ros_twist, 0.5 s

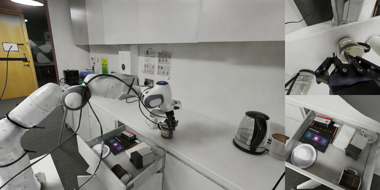R 793 -304 83, 30 -6 -95, 17 98 0, 37. Camera 83 -775 578, 65 70 -30, 74 -67 2

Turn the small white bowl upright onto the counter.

twist: {linear: {x: -0.110, y: 0.015, z: 0.087}, angular: {x: 0.00, y: 0.00, z: 0.00}}
gripper: {position: 0.036}
